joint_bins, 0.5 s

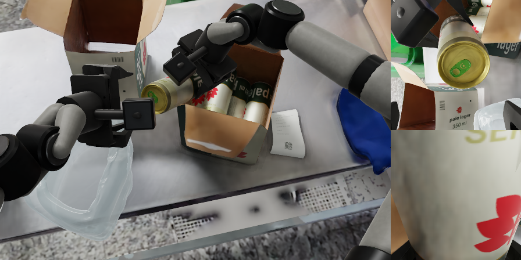R joints -80 42 -69 -84 21 -8 -73, 478 -54 302, -10 45 -89, 83 52 17, 56. L joints -98 78 -82 -128 31 5 -33, 396 62 425, 46 -60 -65, -76 11 -65, 77. Camera -8 40 1100, 43 -10 -90, -22 -98 0

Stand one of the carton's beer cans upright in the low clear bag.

132 132 131 125 141 132 131 120 127 128 126 128 128 127 129 217
